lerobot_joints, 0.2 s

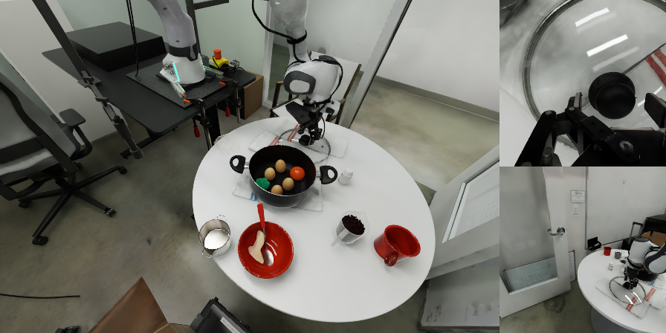R joints 8 58 5 -106 -13 164 -34, 566 145 52, -1 0 -100, -84 53 1, 74. Camera 775 -556 631, -40 53 -75, 79 61 1
{"j1.pos": 8.0, "j2.pos": 57.5, "j3.pos": 4.8, "j4.pos": -106.5, "j5.pos": -13.4, "j6.pos": 164.0, "j7.pos": -34.3, "grip.pos": 88}

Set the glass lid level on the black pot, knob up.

{"j1.pos": 7.9, "j2.pos": 57.6, "j3.pos": 4.8, "j4.pos": -106.4, "j5.pos": -13.4, "j6.pos": 164.1, "j7.pos": -34.4, "grip.pos": 83}
